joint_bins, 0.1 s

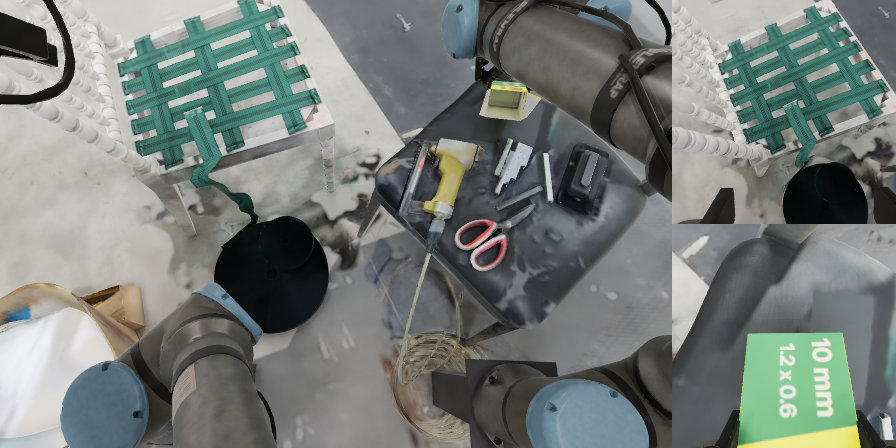R joints -74 -113 -97 -68 82 31, 599 -318 96, -7 -19 -98, -26 -95 20, 68. L joints -46 -54 -109 -86 72 41, 370 367 432, 48 1 -88, 0 -100 -1, 88. Camera 76 3 759, 33 3 -95, 4 -100 -2

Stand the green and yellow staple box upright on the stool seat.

127 121 140 111 132 119 80 128 128 128 128 128 128 255
